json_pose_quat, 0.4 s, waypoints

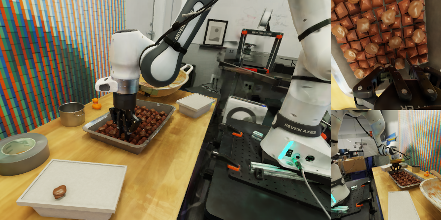R 524 214 38, 0 1 -100, -98 19 0, 24. Camera 194 665 417, 34 -83 -44, -90 -42 11
{"arm": {"position": [0.524, 0.214, 0.038], "rotation": [0.002, -0.634, 0.773, 0.003], "gripper": 0.024}}

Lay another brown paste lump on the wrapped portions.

{"arm": {"position": [0.523, 0.213, 0.041], "rotation": [0.002, -0.634, 0.773, 0.002], "gripper": 0.023}}
